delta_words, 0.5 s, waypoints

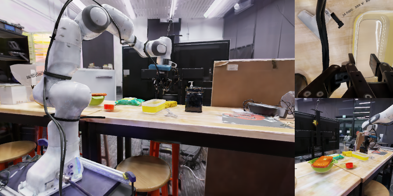R 89 91 1020, -7 100 3, -90 -8 42, 32. Camera 232, 0 13 99, 100 -1 0

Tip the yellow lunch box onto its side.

R left 6 down 86 away 3 ccw 1 open 1
